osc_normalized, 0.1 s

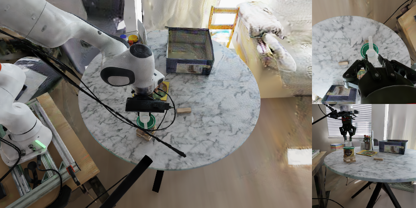R 425 -285 168, -1 0 -100, -76 65 1, 45. Camera 131 -729 942, 38 47 -80, 78 -63 0

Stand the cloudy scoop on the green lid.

[-0.002, 0.002, 0.002, 0.000, 0.000, 0.000, 0.28]
